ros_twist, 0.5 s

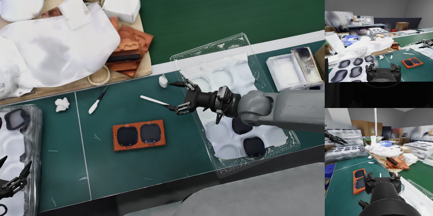R 428 -55 124, 46 75 -47, 85 -52 0, 80. L 299 440 190, 75 -35 -56, -40 -92 3, 80. Camera 123 30 1056, 27 -6 -96, -22 -98 0

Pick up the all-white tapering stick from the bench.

right_twist: {linear: {x: 0.022, y: 0.032, z: -0.046}, angular: {x: 0.00, y: -0.01, z: 0.00}}
right_gripper: {position: 0.031}
left_twist: {linear: {x: 0.063, y: -0.109, z: -0.030}, angular: {x: 0.05, y: -0.01, z: -0.90}}
left_gripper: {position: 0.000}
